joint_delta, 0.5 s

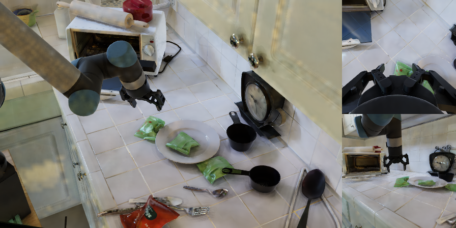R joints -229 -76 127 -154 -70 -68, 492 -239 82, 39 6 -92, 35 -93 8, 85. Camera -287 -983 903, 60 50 -62, 63 -78 -1

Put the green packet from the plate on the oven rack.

R498534449523439352501
